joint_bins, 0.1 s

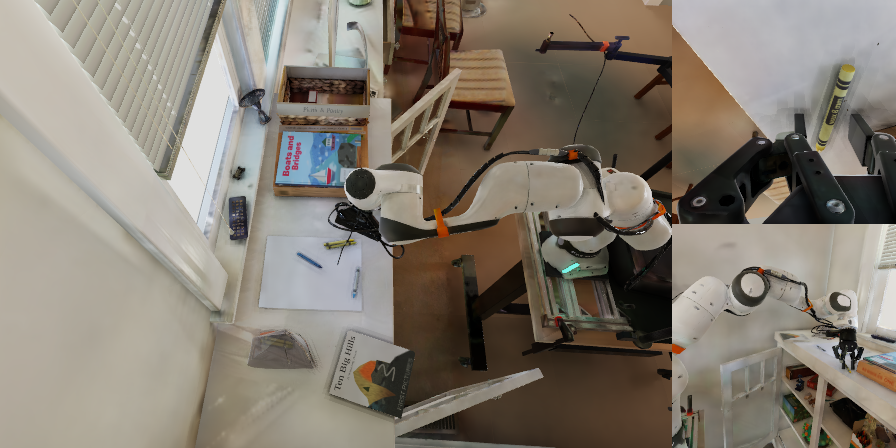R joints 29 43 -33 -66 -1 93 113, 689 -3 14, -16 -39 -91, 92 -38 0, 37. Camera 763 595 1024, 4 -46 -89, -100 -9 1

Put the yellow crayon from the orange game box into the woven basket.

128 128 128 128 128 128 128 106
